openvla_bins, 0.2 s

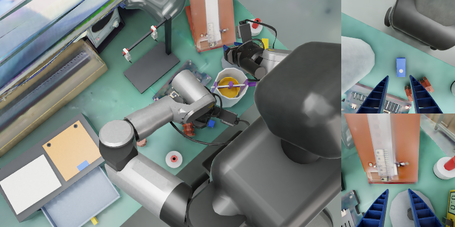R 222 -248 1184, -25 -45 86, 96 -25 15, 38. L 132 13 1136, 25 26 93, -35 92 -16, 40. Camera 1202, 0 -19 -98

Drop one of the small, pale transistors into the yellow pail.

110 128 142 113 147 130 95 128 131 138 127 127 129 100
